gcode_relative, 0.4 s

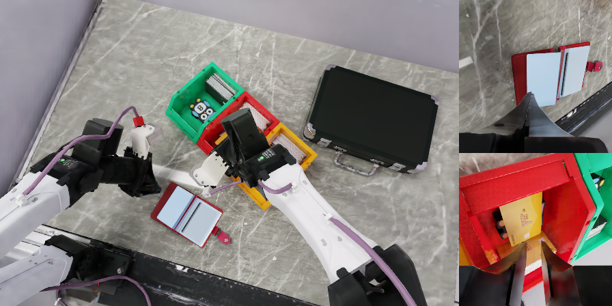R 370 47 73, 25 45 -86, 41 75 51, 19. L 209 193 63, 27 -55 -79, -23 -83 50, 0. Camera 143 -4 766, 26 7 -96, 27 -96 0

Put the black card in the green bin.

T1 G91 G1 X-8.3 Y0.2 Z52.3 A0.1 B0.0 C0.1 S20.4
